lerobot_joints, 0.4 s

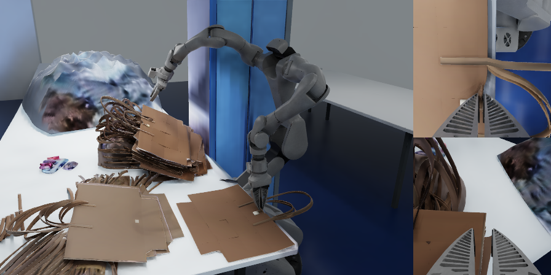R joints 53 24 127 -103 -170 -14 26, 556 -579 361, 35 -48 -81, -25 -88 41, 33. L joints -41 79 161 -130 -10 47 -36, 267 374 33, -5 9 -99, -100 1 5, 8. Camera 1016 1682 920, -32 -88 -34, -94 35 0
{"right_j1.pos": 53.5, "right_j2.pos": 24.3, "right_j3.pos": 126.7, "right_j4.pos": -103.0, "right_j5.pos": -170.4, "right_j6.pos": -14.0, "right_j7.pos": 26.4, "right_grip.pos": 28, "left_j1.pos": -41.2, "left_j2.pos": 79.0, "left_j3.pos": 161.2, "left_j4.pos": -129.9, "left_j5.pos": -10.0, "left_j6.pos": 46.5, "left_j7.pos": -36.2, "left_grip.pos": 7}

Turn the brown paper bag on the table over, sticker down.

{"right_j1.pos": 53.5, "right_j2.pos": 24.3, "right_j3.pos": 126.7, "right_j4.pos": -103.0, "right_j5.pos": -170.4, "right_j6.pos": -14.0, "right_j7.pos": 26.4, "right_grip.pos": 29, "left_j1.pos": -41.3, "left_j2.pos": 77.6, "left_j3.pos": 162.3, "left_j4.pos": -129.4, "left_j5.pos": -12.2, "left_j6.pos": 46.2, "left_j7.pos": -33.9, "left_grip.pos": 0}
